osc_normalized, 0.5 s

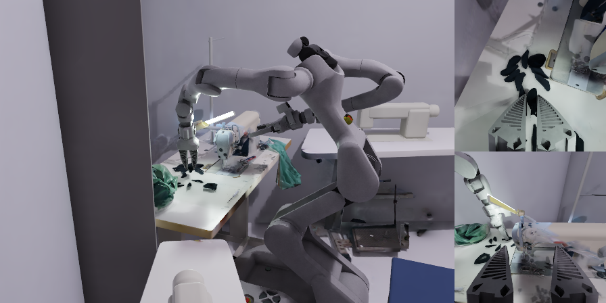R 282 -259 210, 93 1 -37, 2 -100 1, 119. L 554 -79 51, 6 -22 -97, -95 -30 1, 25. Camera -327 1667 840, 34 -87 -34, -93 -37 0

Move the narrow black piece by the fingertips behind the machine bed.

[0.000, 0.000, 0.000, 0.000, 0.000, 0.000, -0.98, 0.070, -0.119, -0.054, -0.090, -0.047, -0.218, 0.60]
